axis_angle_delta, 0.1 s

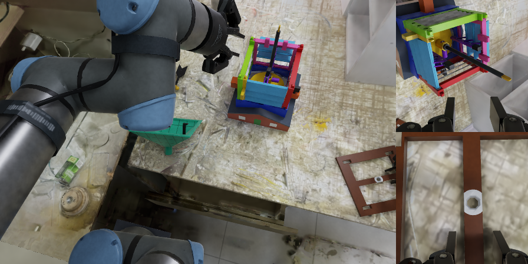R 398 -434 20, -15 34 -93, 92 40 0, 33. L 479 74 443, 52 -33 -78, 79 -15 59, 33. Camera 91 7 885, 36 21 -91, 23 -96 -13

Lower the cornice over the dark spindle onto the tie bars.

right position: -0.1 0.2 -0.2; rotation: 0.48 0.44 0.76 0.2; gripper: 3.3
left position: 0.0 0.0 0.0; gripper: 3.3
